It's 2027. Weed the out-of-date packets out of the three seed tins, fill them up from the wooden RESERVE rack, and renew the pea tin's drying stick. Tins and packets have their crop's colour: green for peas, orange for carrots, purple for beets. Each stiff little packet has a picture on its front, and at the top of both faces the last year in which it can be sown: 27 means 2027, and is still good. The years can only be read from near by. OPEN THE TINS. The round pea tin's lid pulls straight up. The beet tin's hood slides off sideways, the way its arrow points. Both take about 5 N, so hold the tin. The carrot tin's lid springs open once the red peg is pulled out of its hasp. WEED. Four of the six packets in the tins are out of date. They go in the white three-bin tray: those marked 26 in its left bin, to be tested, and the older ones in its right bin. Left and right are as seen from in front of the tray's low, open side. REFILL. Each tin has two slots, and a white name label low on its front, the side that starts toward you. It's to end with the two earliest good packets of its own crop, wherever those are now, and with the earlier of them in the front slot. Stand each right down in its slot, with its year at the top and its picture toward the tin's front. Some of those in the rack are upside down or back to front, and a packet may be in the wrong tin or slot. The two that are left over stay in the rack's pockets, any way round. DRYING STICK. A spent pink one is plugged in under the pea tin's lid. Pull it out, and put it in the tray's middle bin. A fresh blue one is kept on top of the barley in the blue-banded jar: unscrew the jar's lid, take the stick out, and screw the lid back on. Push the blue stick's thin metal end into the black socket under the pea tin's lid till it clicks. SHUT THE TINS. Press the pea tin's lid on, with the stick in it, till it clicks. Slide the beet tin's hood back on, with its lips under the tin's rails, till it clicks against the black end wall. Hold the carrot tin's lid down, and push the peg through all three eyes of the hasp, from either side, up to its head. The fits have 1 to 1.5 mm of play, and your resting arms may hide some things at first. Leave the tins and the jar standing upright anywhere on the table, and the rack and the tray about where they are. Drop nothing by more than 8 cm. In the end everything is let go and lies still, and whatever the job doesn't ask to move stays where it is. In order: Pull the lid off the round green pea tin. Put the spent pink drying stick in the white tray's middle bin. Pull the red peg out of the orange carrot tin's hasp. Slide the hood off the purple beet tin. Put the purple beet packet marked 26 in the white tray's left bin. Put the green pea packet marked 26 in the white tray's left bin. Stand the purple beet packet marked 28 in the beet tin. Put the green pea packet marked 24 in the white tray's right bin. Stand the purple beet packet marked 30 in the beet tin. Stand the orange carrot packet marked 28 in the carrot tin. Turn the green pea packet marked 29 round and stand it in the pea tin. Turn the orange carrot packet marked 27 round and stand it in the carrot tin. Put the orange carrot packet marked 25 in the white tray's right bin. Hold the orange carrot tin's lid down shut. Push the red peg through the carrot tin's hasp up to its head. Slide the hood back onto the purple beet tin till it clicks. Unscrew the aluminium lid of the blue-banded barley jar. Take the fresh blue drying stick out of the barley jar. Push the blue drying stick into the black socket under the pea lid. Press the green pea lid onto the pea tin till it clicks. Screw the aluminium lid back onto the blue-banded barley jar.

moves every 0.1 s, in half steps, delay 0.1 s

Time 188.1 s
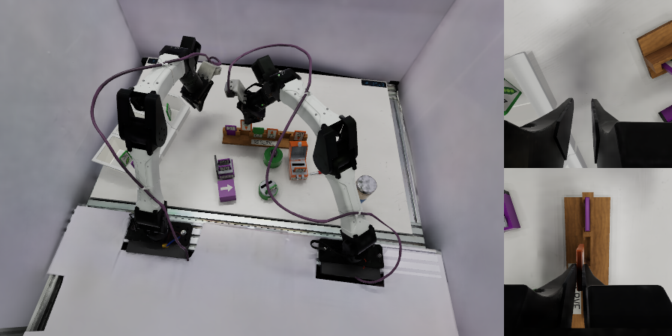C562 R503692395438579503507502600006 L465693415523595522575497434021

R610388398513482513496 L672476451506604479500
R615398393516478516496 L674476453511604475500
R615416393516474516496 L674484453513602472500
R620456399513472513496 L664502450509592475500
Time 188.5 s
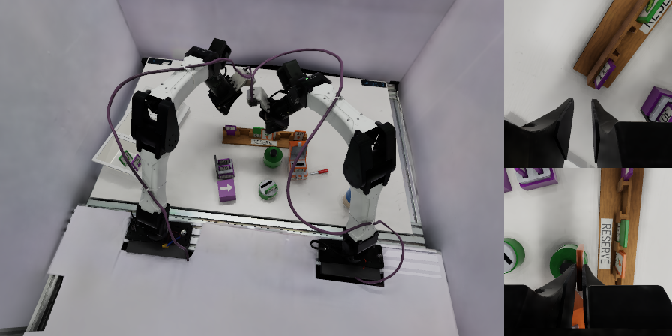C562 R522680380437578503504499600006 L490688408541590512534498406021

R622486402511470511496 L656510455508584477500
R608520424505478510496 L631514468508564479500
R593536446499484508496 L606518476506548483500
R557546472499488508496 L563536485503530488500
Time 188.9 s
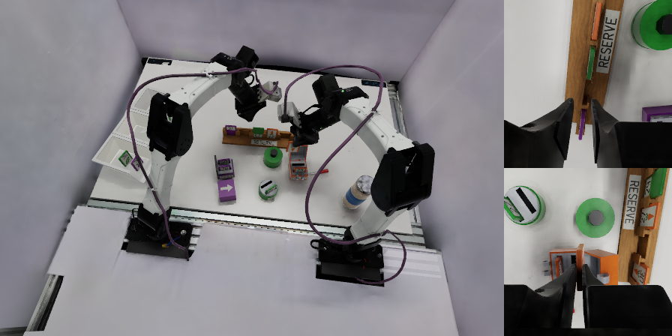C562 R543684368437578500499499600006 L511690401550587501499501400021

R531550489499490510496 L538550494499518490500
R507550491501492510496 L520546500497510492500
R495550494501492510496 L512538497493508495500
R490532501503494510496 L512522499495506494500
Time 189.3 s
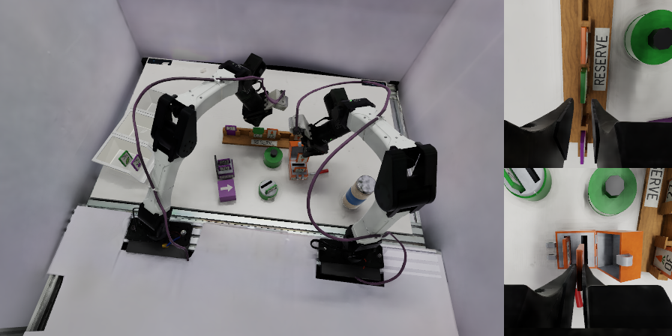C562 R548694365438578497497502600006 L514694400551586499493503400021

R489512505503494510496 L512516499495506494500
R487496509505494511496 L510518495494504497500
R489490505505494511496 L507518493492504497500
R488492503503496510496 L505518493492504497500
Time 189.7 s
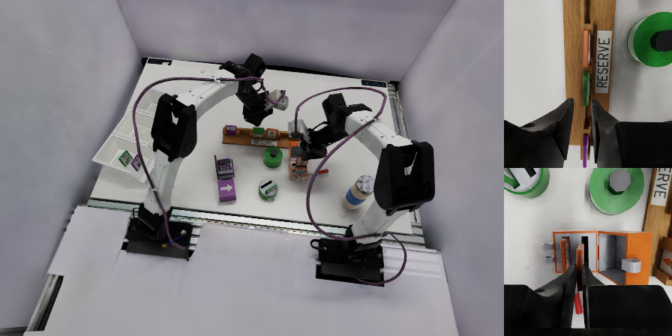C562 R548696365437578497497501600006 L515694401553585499492504400021

R490492501501496510496 L504516496494504499500
R492492499501496508496 L502508498
R494494499499498506496
R496496498 L498494500
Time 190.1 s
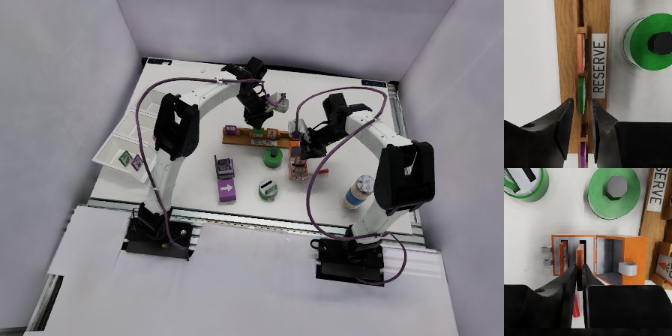C562 R547696366435576497495500600006 L516697400553585496490501400021

L498492500
L496494502
L496494502
L498494502
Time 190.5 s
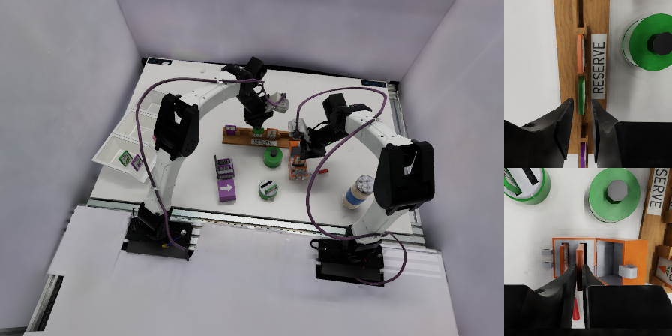C562 R547696366434575496495500600006 L516697400553585495490501400021

L498494500
L498494500
L500494502
L500494502
L500494502
L500494502
